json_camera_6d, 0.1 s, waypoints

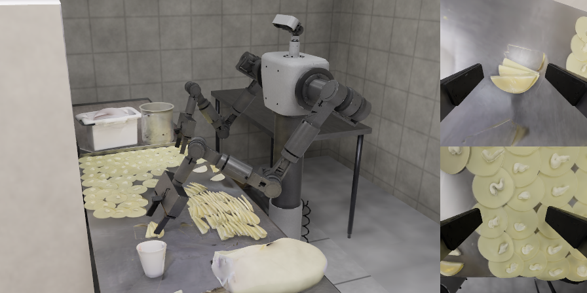R -210 10 2304, -27 94 23, -33 -31 89, 94. L -240 274 1606, -50 82 27, -39 -49 78, 94. Camera 862, 0 -94 -34
{"right": {"position": [-0.210, 0.010, 2.304], "rotation": [-0.906, -0.164, -0.391, -0.328, -0.312, 0.892], "gripper": 0.094}, "left": {"position": [-0.240, 0.274, 1.606], "rotation": [-0.771, -0.285, -0.569, -0.391, -0.493, 0.777], "gripper": 0.094}}

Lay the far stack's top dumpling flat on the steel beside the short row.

{"right": {"position": [-0.209, 0.010, 2.304], "rotation": [-0.905, -0.163, -0.392, -0.330, -0.313, 0.891], "gripper": 0.094}, "left": {"position": [-0.240, 0.275, 1.608], "rotation": [-0.775, -0.287, -0.563, -0.383, -0.495, 0.780], "gripper": 0.094}}
